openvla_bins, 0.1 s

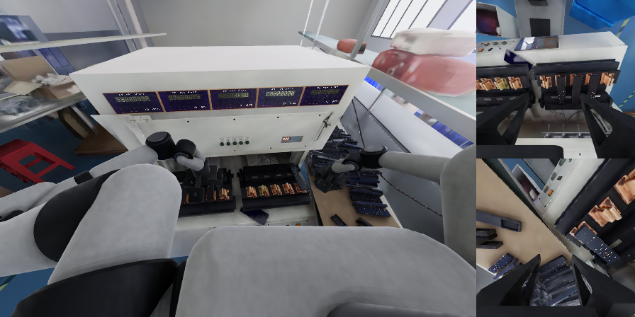R 408 131 641, 1 70 72, -69 -52 51, 54. L -122 111 522, 3 71 70, -100 3 2, 89. Base. Camera 715, 0 -70 -72

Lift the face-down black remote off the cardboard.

135 132 123 127 146 146 158 128 128 128 128 128 128 252 128 128 128
